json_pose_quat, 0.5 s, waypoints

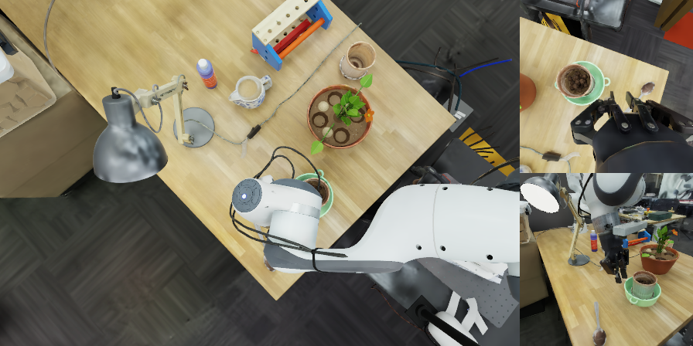R 474 330 149, -38 -4 -92, -21 98 5, 33. Camera 578 331 1051, 6 -7 -100, -77 -64 0
{"arm": {"position": [0.474, 0.330, 0.149], "rotation": [0.196, 0.108, -0.975, -0.004], "gripper": 0.033}}

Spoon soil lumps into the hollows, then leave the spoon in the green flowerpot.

{"arm": {"position": [0.506, 0.390, 0.094], "rotation": [0.324, -0.210, -0.919, -0.080], "gripper": 0.032}}
